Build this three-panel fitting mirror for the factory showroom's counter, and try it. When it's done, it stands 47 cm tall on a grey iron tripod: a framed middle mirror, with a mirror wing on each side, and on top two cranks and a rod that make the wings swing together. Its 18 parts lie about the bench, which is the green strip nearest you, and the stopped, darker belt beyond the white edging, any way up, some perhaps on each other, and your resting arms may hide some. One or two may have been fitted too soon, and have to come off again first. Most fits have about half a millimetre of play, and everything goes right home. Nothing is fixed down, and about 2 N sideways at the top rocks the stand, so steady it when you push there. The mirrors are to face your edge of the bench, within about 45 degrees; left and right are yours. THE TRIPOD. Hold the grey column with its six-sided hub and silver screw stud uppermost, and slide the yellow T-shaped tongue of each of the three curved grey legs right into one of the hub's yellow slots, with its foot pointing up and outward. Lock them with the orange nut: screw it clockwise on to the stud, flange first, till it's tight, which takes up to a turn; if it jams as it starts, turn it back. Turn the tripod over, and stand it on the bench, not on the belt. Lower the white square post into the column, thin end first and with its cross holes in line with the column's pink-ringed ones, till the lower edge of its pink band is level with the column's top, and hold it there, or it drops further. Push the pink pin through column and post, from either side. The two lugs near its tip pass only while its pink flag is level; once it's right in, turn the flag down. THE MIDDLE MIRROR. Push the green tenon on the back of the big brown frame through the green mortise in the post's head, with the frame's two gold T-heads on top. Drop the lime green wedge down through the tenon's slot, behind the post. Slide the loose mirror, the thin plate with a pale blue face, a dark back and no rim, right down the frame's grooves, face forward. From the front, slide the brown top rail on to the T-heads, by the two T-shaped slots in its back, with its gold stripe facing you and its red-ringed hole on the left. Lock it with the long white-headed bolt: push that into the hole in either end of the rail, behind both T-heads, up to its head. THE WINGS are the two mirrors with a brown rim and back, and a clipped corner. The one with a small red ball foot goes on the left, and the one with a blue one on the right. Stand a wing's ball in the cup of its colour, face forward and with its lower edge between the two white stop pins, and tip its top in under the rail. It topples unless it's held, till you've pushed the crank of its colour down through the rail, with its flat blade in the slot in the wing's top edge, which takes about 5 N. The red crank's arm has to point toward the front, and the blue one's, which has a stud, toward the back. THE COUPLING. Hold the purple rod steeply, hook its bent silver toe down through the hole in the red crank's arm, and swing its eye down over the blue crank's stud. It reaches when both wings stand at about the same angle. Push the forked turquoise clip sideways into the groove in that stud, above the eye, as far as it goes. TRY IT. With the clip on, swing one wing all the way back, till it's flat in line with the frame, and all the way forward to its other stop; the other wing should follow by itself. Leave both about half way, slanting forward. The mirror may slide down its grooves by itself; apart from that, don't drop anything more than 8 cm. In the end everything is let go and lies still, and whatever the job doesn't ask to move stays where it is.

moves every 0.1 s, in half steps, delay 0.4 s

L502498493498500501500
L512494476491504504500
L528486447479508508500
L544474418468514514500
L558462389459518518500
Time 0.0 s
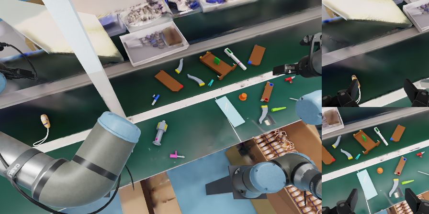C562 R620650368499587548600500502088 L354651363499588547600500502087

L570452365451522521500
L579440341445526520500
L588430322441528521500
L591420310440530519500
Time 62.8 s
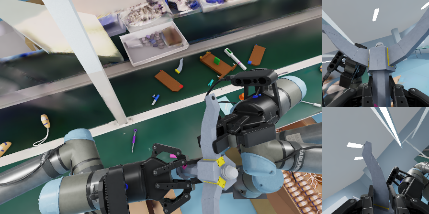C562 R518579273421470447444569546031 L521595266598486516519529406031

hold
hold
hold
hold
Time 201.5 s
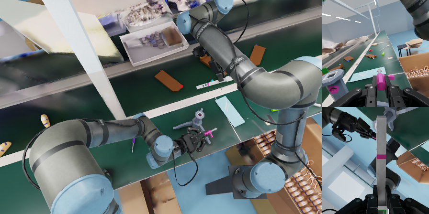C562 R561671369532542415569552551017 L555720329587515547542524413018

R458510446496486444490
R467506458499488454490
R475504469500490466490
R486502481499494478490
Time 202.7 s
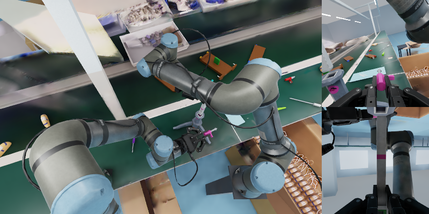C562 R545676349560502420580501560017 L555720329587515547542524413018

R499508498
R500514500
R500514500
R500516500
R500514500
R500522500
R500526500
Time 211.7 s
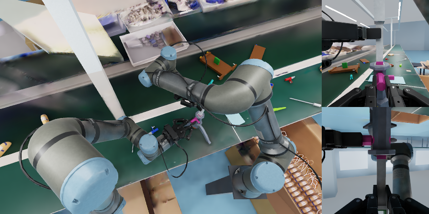C562 R545694349560502420580501560017 L539717346580499560560502420018

L501500502526502518490
L500500500536502526490
L500500500537500527490
L500500500537500527490
L500500500537500527490
L500500500536500526490
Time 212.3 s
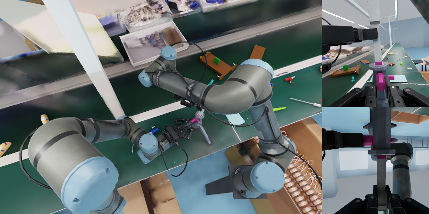C562 R545694349560502420580501560017 L539717346581499559558517420018

L499500498537500527490
L500500500537500527490
L500500500537500527490
L500500500536500526490
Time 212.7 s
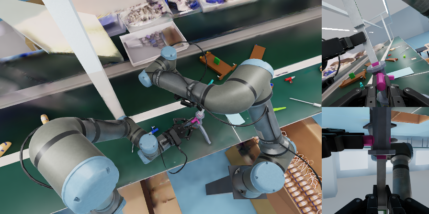C562 R545694349560502420580501560017 L539717346581499559553544427018

L499500498536500526490
L499500498537500527490
L499500498537500527490
L500500500537500527490
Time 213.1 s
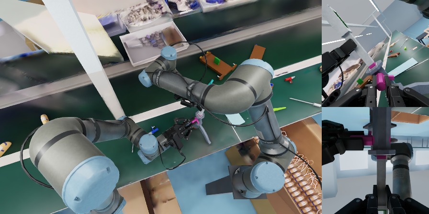C562 R545694349560502420580501560017 L539717346581500559543568440018

L500500500537500527490
L500500500537500527490
L499500498537500527490
L499500498536500526490
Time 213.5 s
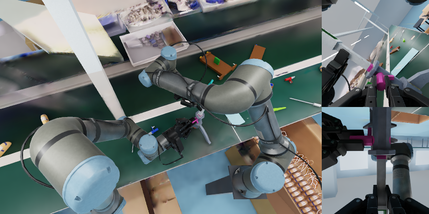C562 R545694349559502420580501559017 L539717346581500559530586458018

L499500498536500526490
L500500500536500526490
L500500500537500527490
L500500500523500518490
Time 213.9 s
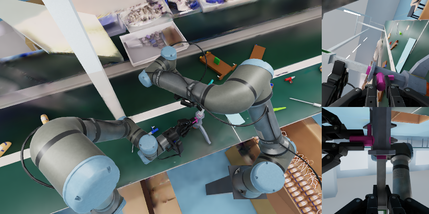C562 R545694349559502420580501559017 L539717346581500559515597480018

L500500500511500509490
hold
hold
R500502500502500499514 L500500500500500500514
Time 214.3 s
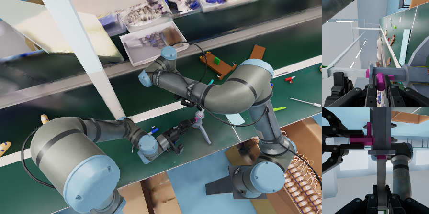C562 R545694349559502420580501559017 L539717346581500559499600501018

R500502500502500499514 L500500500500500500514
R500500500502500499514 L500500500500500500514
R500498500500500500507 L500500500500500500508
hold
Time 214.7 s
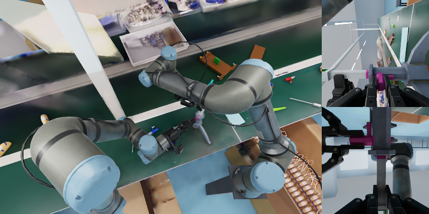C562 R545694349559502420580501559017 L539717346581500559499600501018

hold
hold
hold
hold
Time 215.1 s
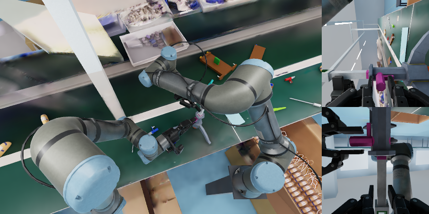C562 R545694349559502420580500559030 L539717345581500559499600501032

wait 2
R496500505 L495500496
R493500508 L491500494
R491500511 L487500492
R493502510 L488498494
R495502511 L490498493
R496502508 L491498494
R496502508 L492498493
R496502508 L492498496
R496502508 L494498495
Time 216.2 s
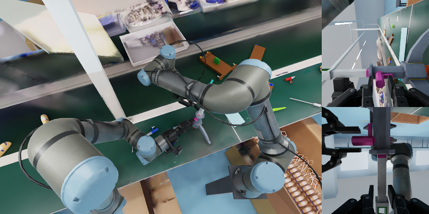C562 R544694351559502420580500559030 L537717344581500559499600501032

R498502507 L494500495
R496502505 L494500495
R496502505 L495500496
R496502505 L495498496
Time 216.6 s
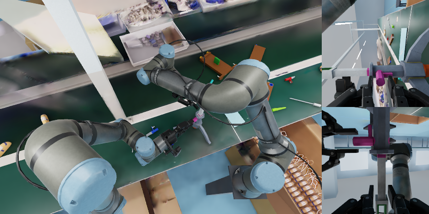C562 R543694352559502420580500559030 L536717343581500559499600501032

R496502505 L495498496
R498502504 L496498498
R499502506499500498540 L496500498500500500540
R499504506499500498540 L496500498500500500540
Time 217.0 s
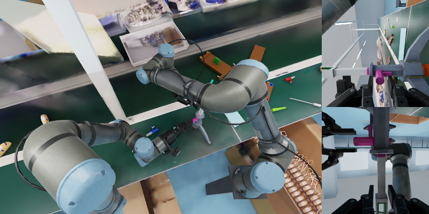C562 R542693353559502420580500559030 L535717343581500559499600501032

R499504506500500500540 L495500496500500500540
R498502504500500500540 L495498496500500500540
R498502504500500500530 L495498496500500500532
R496502505500500500518 L493498498500500500521
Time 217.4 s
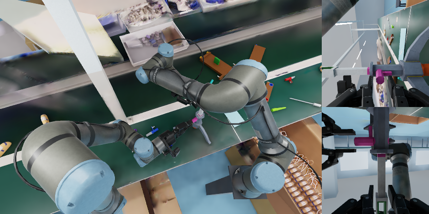C562 R542694354559502420580500559044 L534717342581500559499600501044

R498502504500500500505 L496500498500500500509
hold
hold
hold
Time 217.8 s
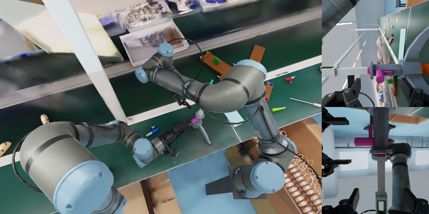C562 R541694354559502420580500559087 L533717342581500558499600501087

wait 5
R502508506501500504500
R507524520505502514500
R512550543512506526500
R516574570518510539500
R518590596527512550500
R521602621532512558500
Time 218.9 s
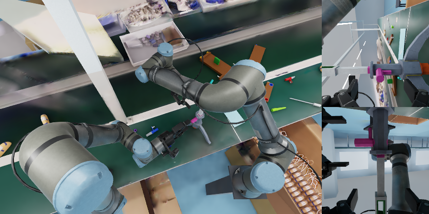C562 R541695356559504419581501559088 L533717341581500558499600501087

R523602647540510562500
R526594669546508563500
R531582685550508562500
R538564695554506557500
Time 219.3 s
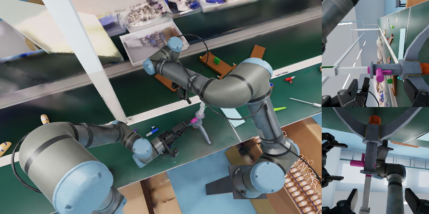C562 R544711371549532418582516555088 L533717341581500559499600501087

R547544696555504552500
R553524692555502542500
R556508675550500535500
R553496647544500527500
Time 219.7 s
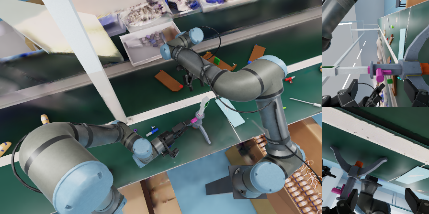C562 R550727403525569432576530558088 L533717341581500559499600501087

R544492611534500520500
R529490570523500511500
R514492532511500505500
R503496508
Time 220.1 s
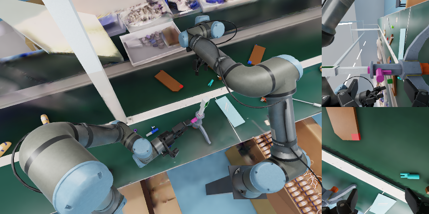C562 R559730435506590458569527567088 L533717341581500559499600501087

R500496500
R498496501
R498494501
R498496501
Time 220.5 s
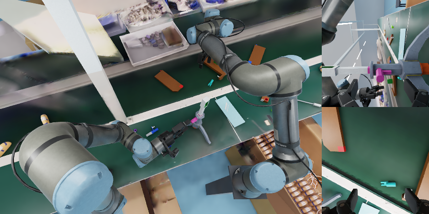C562 R563730444501594466568524569088 L533717341581500559499600501087

hold
hold
hold
R530512538509502499500
R602538616532510494500
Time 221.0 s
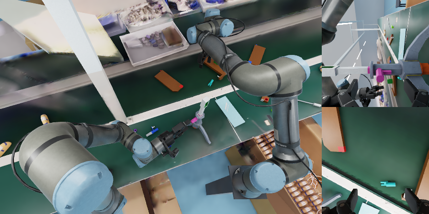C562 R563729444501594467568524569088 L533717341581500559499600501087

R675560686552518490500
R674554668548518487500
R599530589524510492500
R529512523508504497500
R503506500
R502506499
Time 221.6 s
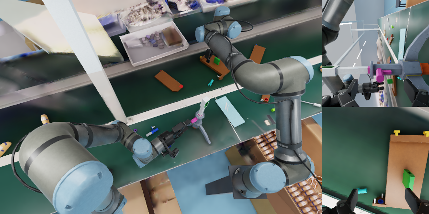C562 R587736469504599491574503567088 L533717341581500559499600501087

hold
hold
hold
hold
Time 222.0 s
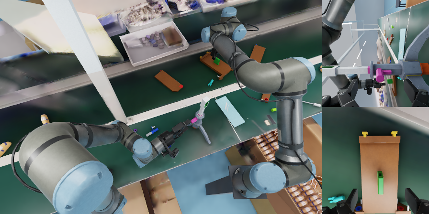C562 R590738472505600494576500565088 L533717341581500559499600501087

R500512500500500500460
R500524500500500500460
R502530499500500500460
R500534497499500498465
R500534497499500498481
R502534499499498498488
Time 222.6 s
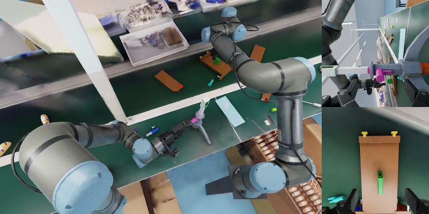C562 R590738472505600494576500565071 L533717341581500559499600501087

R500532497
R500530497
R500528497
R500520500500500500465
